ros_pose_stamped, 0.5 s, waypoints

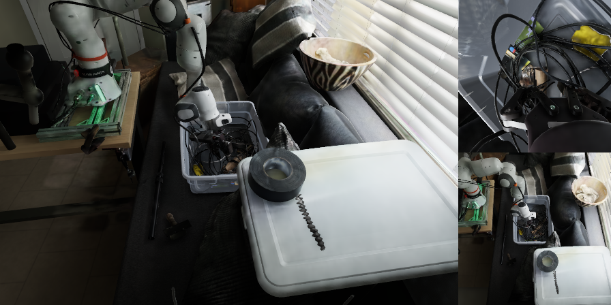R 486 -180 -264, 24 -23 -94, -65 68 -33, 56. Camera 366 -1152 624, 11 75 -66, 99 -15 0
pose: {position: {x: 0.4859, y: -0.1801, z: -0.2641}, orientation: {x: -0.367, y: 0.915, z: -0.154, w: 0.068}}
gripper: {position: 0.0564}

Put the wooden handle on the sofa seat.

pose: {position: {x: 0.4892, y: -0.1846, z: -0.2624}, orientation: {x: -0.370, y: 0.912, z: -0.164, w: 0.065}}
gripper: {position: 0.0568}
